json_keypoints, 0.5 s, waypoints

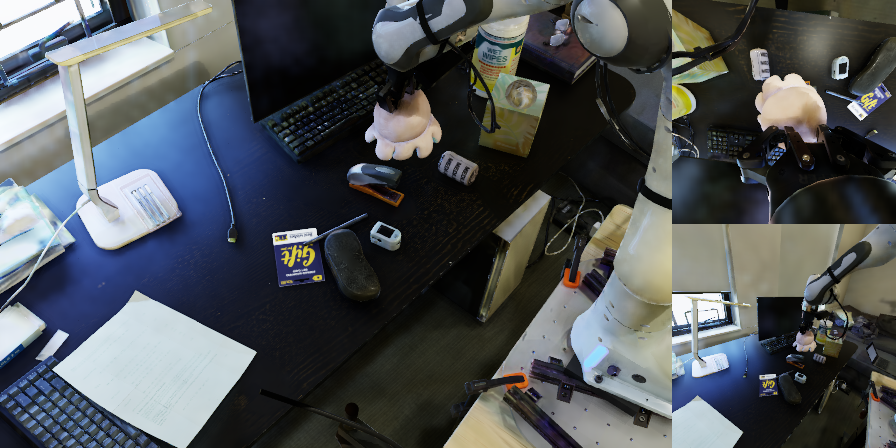R 552 -136 202, 0 0 -100, 5 100 0, 35. Camera 20 723 1135, 39 -47 -79, -78 -62 -1
{"arm": {"points": [551.8, -136.8, 321.7, 551.1, -163.6, 201.6, 553.6, -109.1, 201.8]}}

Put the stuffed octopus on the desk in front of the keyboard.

{"arm": {"points": [590.6, -242.1, 306.1, 589.5, -252.5, 186.1, 590.3, -232.3, 186.1]}}
